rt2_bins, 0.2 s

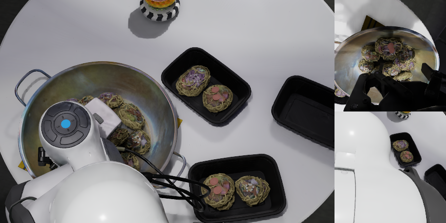R 578 -80 118, 24 -4 -97, 48 87 8, 88. Camera 141 -13 1105, 40 -25 -88, -53 -85 0

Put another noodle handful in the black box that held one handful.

0 136 135 115 123 116 142 0
